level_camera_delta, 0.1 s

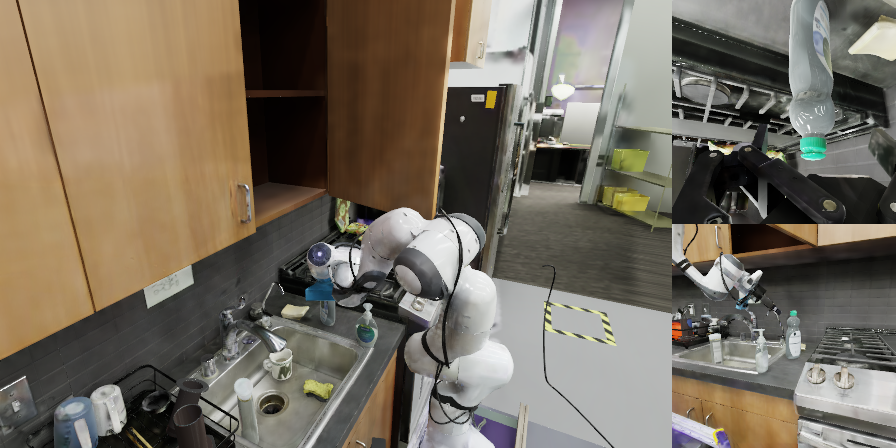R -32 660 1227, 4 66 75, -100 2 4, 85. Camera 880, 0 34 94, 100 0 0

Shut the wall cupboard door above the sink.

R493492502502503501500
